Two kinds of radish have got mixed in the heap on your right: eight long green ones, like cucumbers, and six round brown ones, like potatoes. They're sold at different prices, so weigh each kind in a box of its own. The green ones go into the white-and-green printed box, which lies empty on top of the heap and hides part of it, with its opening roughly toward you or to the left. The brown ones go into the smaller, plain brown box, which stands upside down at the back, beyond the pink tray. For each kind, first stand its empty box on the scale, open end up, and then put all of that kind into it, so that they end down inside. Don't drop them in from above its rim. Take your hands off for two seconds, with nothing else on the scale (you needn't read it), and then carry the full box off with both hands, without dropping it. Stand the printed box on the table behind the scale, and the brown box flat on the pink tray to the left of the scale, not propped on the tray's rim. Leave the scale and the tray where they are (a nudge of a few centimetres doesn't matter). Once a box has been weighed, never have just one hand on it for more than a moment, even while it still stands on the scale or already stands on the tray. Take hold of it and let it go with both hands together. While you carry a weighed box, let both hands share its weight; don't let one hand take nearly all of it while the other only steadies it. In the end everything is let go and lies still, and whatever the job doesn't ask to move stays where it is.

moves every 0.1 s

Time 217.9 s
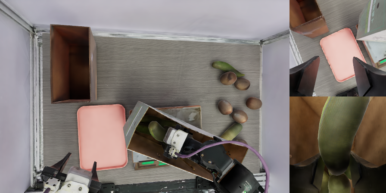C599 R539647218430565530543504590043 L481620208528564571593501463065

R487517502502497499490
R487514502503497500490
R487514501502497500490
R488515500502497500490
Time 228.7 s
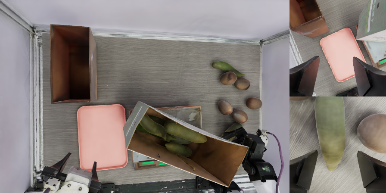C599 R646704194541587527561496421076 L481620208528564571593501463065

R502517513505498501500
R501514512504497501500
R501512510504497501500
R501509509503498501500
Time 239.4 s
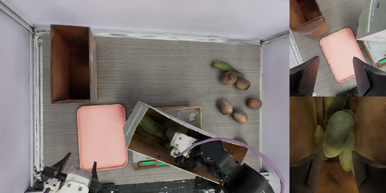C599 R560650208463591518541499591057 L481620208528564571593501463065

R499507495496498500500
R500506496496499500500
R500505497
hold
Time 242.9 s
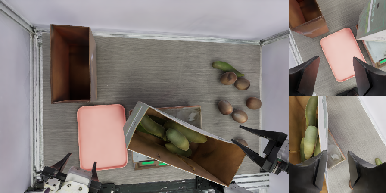C599 R584611224426552543545491589040 L481620208528564571593501463065

R513508528510497494500
R518512533510498492500
R513509527508498494500
R513513527507497493506
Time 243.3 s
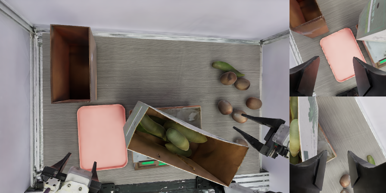C599 R589617232430556544544486589040 L481620208528564571593501463065

R514515527507497491506
R519519530508498489500
R515514523506498491500
R515518522505498490506
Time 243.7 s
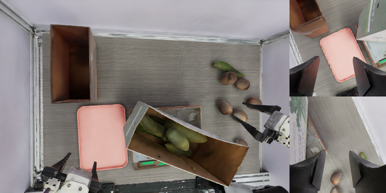C599 R593622240433560545542480589046 L481620208528564571593501463065

R516523524504498489506
R519528527504498488500
R522532530503499487506
R523536532502499486505
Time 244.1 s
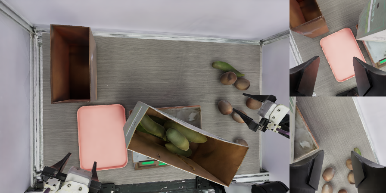C599 R599629246439565545539475588054 L481620208528564571593501463065

R522538533502498486500
R522538533502498485506
R522536532503498485506
R522535531503497485500
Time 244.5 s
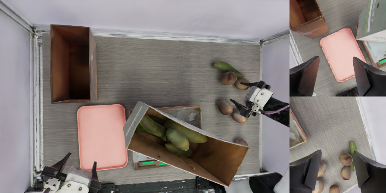C599 R605641255448573544535472589061 L481620208528564571593501463065

R523535530503497486500
R523536530502497486500
R524536530503498486500
R523536530502497485500
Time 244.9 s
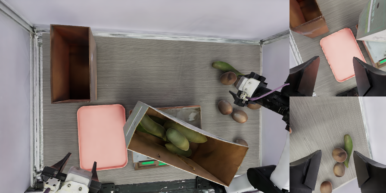C599 R611652262456579542531469590061 L481620208528564571593501463065

R523536530503497485500
R523535529503497485500
R524534529503497485500
R524533528503498485500
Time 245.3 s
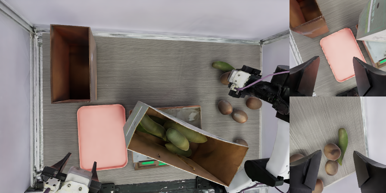C599 R617664269466585541525466591061 L481620208528564571593501463065

R524536528502498485500
R524536529503498485500
R523531527504497486500
R521525525505497487500
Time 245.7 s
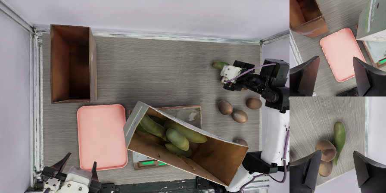C599 R623675276476588540519464591061 L481620208528564571593501463065

R518521520504497489500
R514523516502498491500
R511524512500498493500
R508523509499498495500
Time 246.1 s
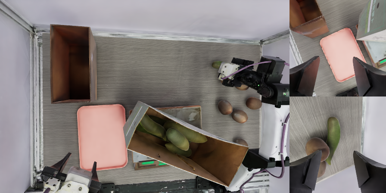C599 R627680280481589542516461591061 L481620208528564571593501463065

R507521507499499496500
R506517506499499496500
R506514505500499496500
R505514505499499496500
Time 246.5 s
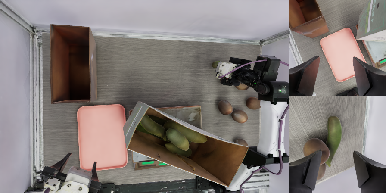C599 R628684281484590540515462591061 L481620208528564571593501463065

R505514505499499497500
R504514505499499497500
R504508504
R503500504502499498500
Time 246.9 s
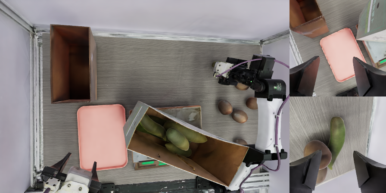C599 R629689281485591538514464592061 L481620208528564571593501463065

R502495504503499498500
R502495504503499498500
R502496503502499498500
R502496503502498498500
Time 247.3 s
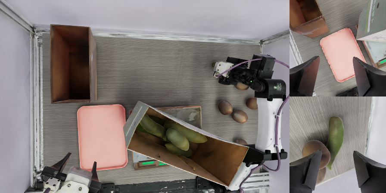C599 R629689282485591538514463592061 L481620208528564571593501463065

R501496502
R501497502
R500497501
R500498500
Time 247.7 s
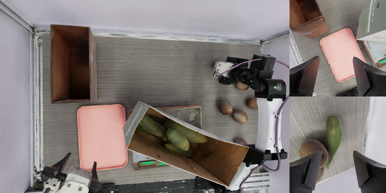C599 R630689283486591540512462592061 L481620208528564571593501463065

R500498499
R500499498
R500498498
R500498498
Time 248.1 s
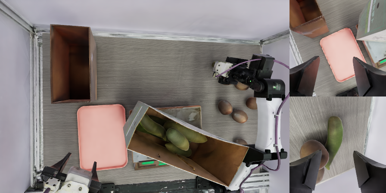C599 R630690282486591539512463592061 L481620208528564571593501463065

R500495499
R500494500
R500494500
R500494500
R500494500
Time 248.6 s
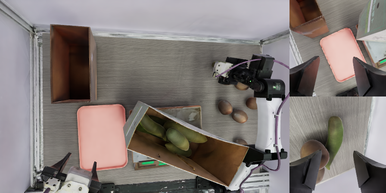C599 R630690282486591539512463592061 L481620208528564571593501463065

R500495500
R500497500
hold
hold
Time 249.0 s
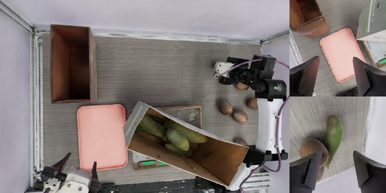C599 R630688282486591540512462592061 L481620208528564571593501463065

hold
R502507503500508498500
R504513506501516496500
R506518508502522494500
R507523509502524494500
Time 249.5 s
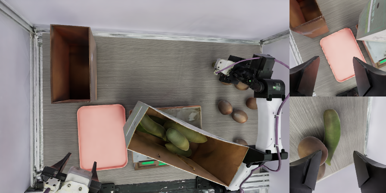C599 R633690283495591542521460589061 L481620208528564571593501463065

R502529511501518496500
R498534513501512498500
R497542513499507499500
R498550513498504499500
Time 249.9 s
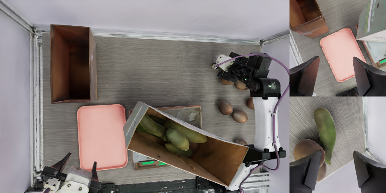C599 R635691286501589546530455584061 L481620208528564571593501463065

R497553510496502500500
R497550508496502500500
R497545507496501500500
R497542506496501500500
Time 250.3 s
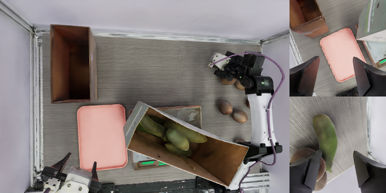C599 R635697288502589546530456584061 L481620208528564571593501463065

R497540505496501500500
R498537504497501500500
R497532503497501500495
R497530502498501500495
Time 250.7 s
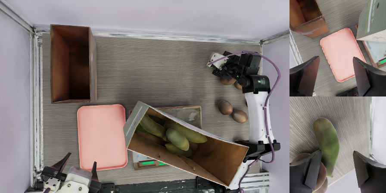C599 R635701289502589546530456585059 L481620208528564571593501463065

R496530499497501500490
R496532497496501500494
R496527497497501500460
R496526498497501500460
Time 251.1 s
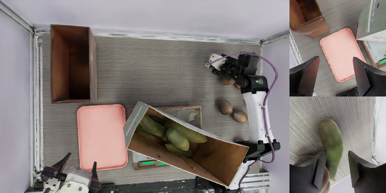C599 R634703288501590544530458585029 L481620208528564571593501463065

R497524500498501500460
R499521505500501499484
R499521505500501499492
R499521504
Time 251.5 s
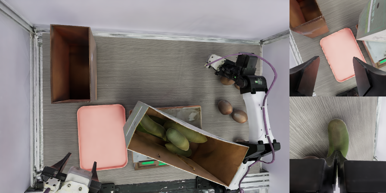C599 R633703288501590544530458585000 L481620208528564571593501463065

R499521504
R499522502
R498515500
R497507499
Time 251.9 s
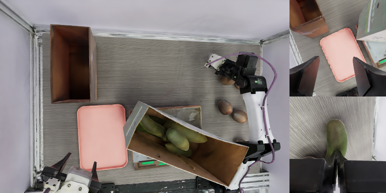C599 R633703289502589545530457585000 L481620208528564571593501463065

R495492495
R493476491
R492463486
R493454482
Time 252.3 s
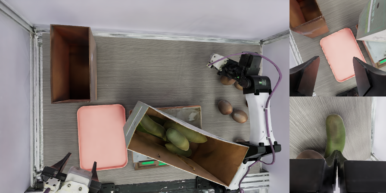C599 R634698287502590543530458586000 L481620208528564571593501463065

R492457481
R491459484
R491472489
R491487493
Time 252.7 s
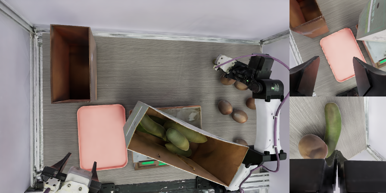C599 R634686283502590544531457585000 L481620208528564571593501463065

R491497495
R491500498
R491499499
R491499500
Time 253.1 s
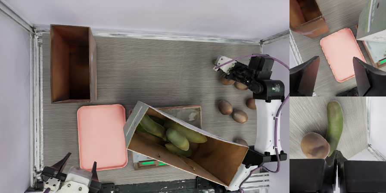C599 R633686282503590543531459586000 L481620208528564571593501463065

R491499501
R494499501
R498500501
R502503500
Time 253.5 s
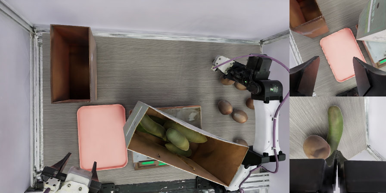C599 R631685282502590544531458585000 L481620208528564571593501463065

R503503500
R503503500
R502503501
R502503500
R502503501
R502503500
R502503500
R501503500
R500503500
R499503500
R500503500
R500503500
R500503500
R500503500
R500503500
R503497492499494498500
R506492483498489496500
R511488473498482493540
